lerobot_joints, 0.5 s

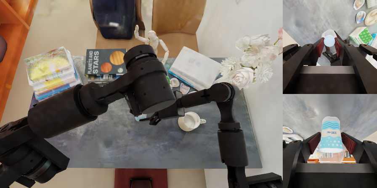R joints -69 106 112 -90 34 98 103, 447 -9 78, -1 64 -77, -100 0 1, 60. L joints 6 104 -52 -48 -50 106 -129, 448 -3 181, 0 -1 -100, 84 -55 0, 31. Camera 303 1 764, 33 -1 -94, -1 -100 1
{"right_j1.pos": -68.6, "right_j2.pos": 105.6, "right_j3.pos": 112.4, "right_j4.pos": -90.4, "right_j5.pos": 34.4, "right_j6.pos": 97.5, "right_j7.pos": 103.0, "right_grip.pos": 70, "left_j1.pos": 6.3, "left_j2.pos": 104.3, "left_j3.pos": -51.7, "left_j4.pos": -48.3, "left_j5.pos": -50.4, "left_j6.pos": 105.6, "left_j7.pos": -128.8, "left_grip.pos": 36}

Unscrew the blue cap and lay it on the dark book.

{"right_j1.pos": -68.3, "right_j2.pos": 105.8, "right_j3.pos": 112.4, "right_j4.pos": -90.6, "right_j5.pos": 34.6, "right_j6.pos": 97.4, "right_j7.pos": 103.1, "right_grip.pos": 23, "left_j1.pos": 2.3, "left_j2.pos": 102.9, "left_j3.pos": -52.1, "left_j4.pos": -49.2, "left_j5.pos": -53.7, "left_j6.pos": 109.0, "left_j7.pos": -129.7, "left_grip.pos": 0}
